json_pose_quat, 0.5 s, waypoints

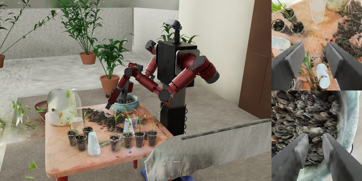R 359 -235 93, 24 5 -97, 21 -98 0, 25. L 598 199 219, 44 -23 -87, -46 -89 0, 39. Camera 945 1678 879, -32 -88 -34, -94 34 0
{"right": {"position": [0.359, -0.235, 0.093], "rotation": [0.014, -0.987, -0.106, -0.122], "gripper": 0.025}, "left": {"position": [0.598, 0.199, 0.219], "rotation": [0.062, 0.938, -0.231, 0.251], "gripper": 0.039}}

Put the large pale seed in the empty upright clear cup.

{"right": {"position": [0.455, -0.235, 0.135], "rotation": [0.041, -0.967, -0.171, -0.182], "gripper": 0.040}, "left": {"position": [0.598, 0.199, 0.220], "rotation": [0.061, 0.938, -0.231, 0.251], "gripper": 0.037}}
